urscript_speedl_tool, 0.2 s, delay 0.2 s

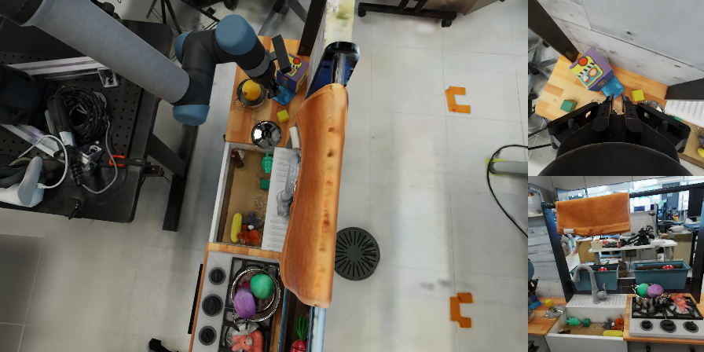R 33 819 447, 34 94 8, 24 0 -97, 17. Camera 922, 0 98 21, 100 0 0

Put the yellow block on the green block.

speedl(in_tool([-0.021, 0.079, 0.076, 0.10, -0.01, -0.33]), a=5)
rq_move(124)
